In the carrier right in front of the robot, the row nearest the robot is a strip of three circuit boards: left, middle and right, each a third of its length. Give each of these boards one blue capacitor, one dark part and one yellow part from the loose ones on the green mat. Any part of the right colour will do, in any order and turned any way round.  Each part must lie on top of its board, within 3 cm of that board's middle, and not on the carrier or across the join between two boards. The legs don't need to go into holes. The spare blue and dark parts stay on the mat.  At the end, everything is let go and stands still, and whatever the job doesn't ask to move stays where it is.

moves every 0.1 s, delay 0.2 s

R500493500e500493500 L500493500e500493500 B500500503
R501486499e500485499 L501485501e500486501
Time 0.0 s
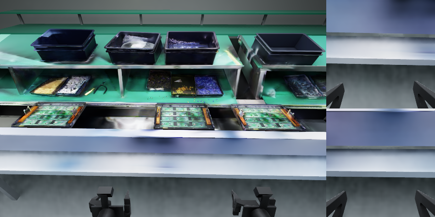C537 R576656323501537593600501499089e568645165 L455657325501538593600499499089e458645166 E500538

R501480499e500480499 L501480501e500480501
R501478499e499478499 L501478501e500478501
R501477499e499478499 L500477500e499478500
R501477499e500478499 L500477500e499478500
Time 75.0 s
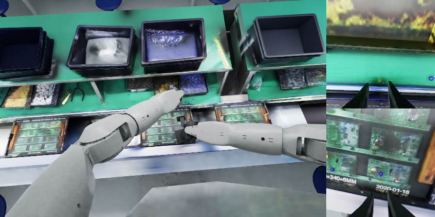C568 R524727297489599506597509523018e620621262 L512733353498598521599499511025e453626269 E494568

L499506504
L499505504
L501503502
L500502501
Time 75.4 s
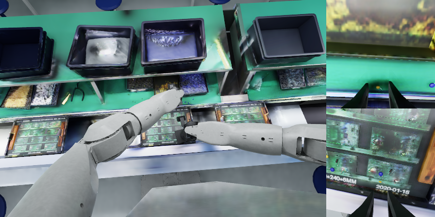C568 R524727297489599506597509523018e620621262 L512735354498598521599499511026e456626270 E494568

L501502500
L500502500
L501502500
L501502500
L500502500
L500502500
L500503500500500499473
L500503501500500499473
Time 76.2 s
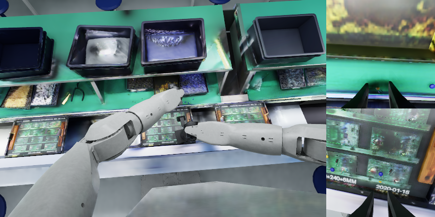C568 R524727297489599506597509523018e620621262 L512735354498598520599500510026e456626270 E494568

L499503500500500500487
L498502499500499501494
L498502499500500500494
L498502499500500500494
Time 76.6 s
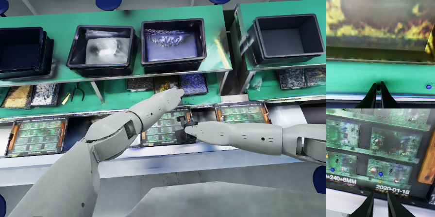C568 R524727297489599506597509523018e620621262 L513735355499598521600499510006e457625270 E494568

L500502499
hold
L501502499
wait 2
R499501500500500500495 L500498499
R499501500500500500495 L500495498
R501493501500499499500 L496492493
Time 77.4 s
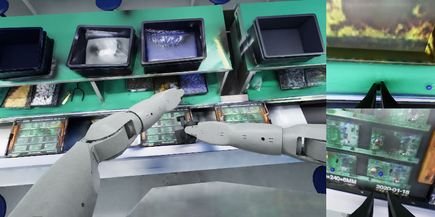C568 R524727297489599506597509523017e620621262 L513735355499598521599499510006e456625270 E494568

R502485502501497499500 L494490489499501500494
R510473510502492499500 L483489481498502499494
R522468517503489497500 L473488476498504498494
R536475534505486495500 L460490469497505498494
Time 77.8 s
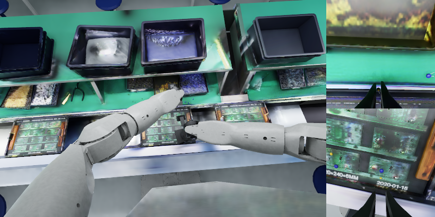C568 R524723297490599506596508526013e621619263 L512732352499598521600499508006e449626268 E494568

R543485545506484495500 L452491465496506499494
R538502554506484495500 L451491461496506499494
R529514558506485495500 L450491459496507499494e439491473
R510524559505484494500e476503520 L454493455496507498494e442489471
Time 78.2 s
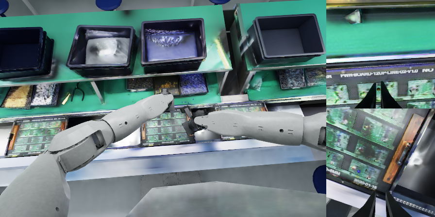C568 R536714310493599510589502546013e628611269 L499727341503598517600497501006e430625262 E494568

R490526556505483495500e462511523 L456495452496508498494e445487471
R472524553505484497500 L460498448496508499494e450486470
R466524547504483496500 L466501446496507499494
R470517545504485496500 L482506453497506498494
